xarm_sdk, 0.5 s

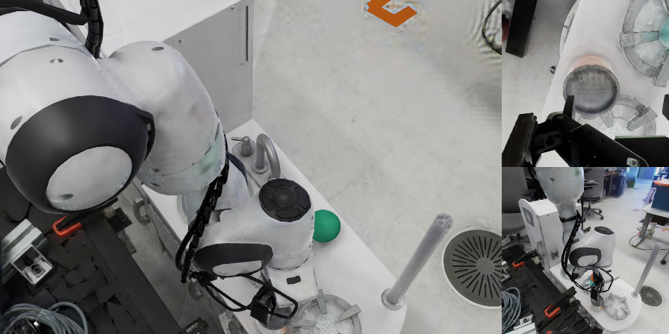R 531 -88 87, 0 -5 -100, 91 41 -2, 88. Camera 290 -349 1124, 29 43 -86, 83 -56 0
arm.set_servo_cartesian([531.2, -88.3, 86.8, -178.7, 2.3, 114.6])
arm.set_gripper_position(843)

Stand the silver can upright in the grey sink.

arm.set_servo_cartesian([507.8, -96.3, 96.1, -179.6, 3.6, 109.1])
arm.set_gripper_position(850)
